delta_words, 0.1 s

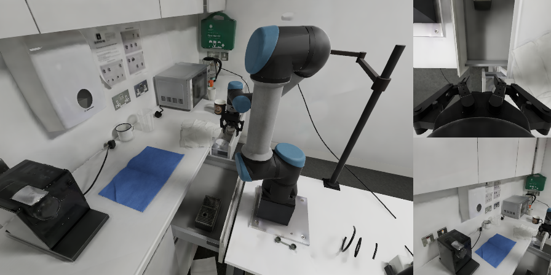R 142 635 947, -1 100 0, -94 -1 33, 60. Camera 707, 0 58 82, 100 0 0

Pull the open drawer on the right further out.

R right 5 down 18 away 14 tipaway 1 tipleft 2 close 1
